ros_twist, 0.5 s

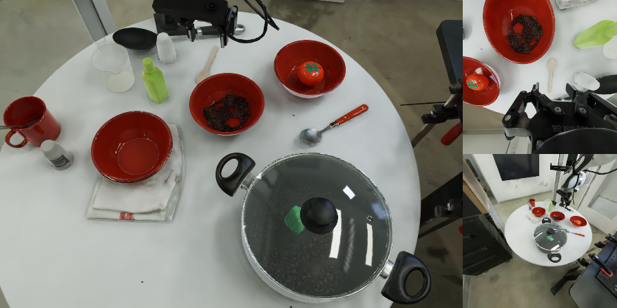R 683 -282 88, 0 2 -100, 98 -22 -1, 70. Camera 580 302 667, 5 -46 -89, -100 -7 -2

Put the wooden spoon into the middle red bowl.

twist: {linear: {x: -0.001, y: -0.001, z: 0.000}, angular: {x: 0.00, y: 0.00, z: 0.00}}
gripper: {position: 0.070}
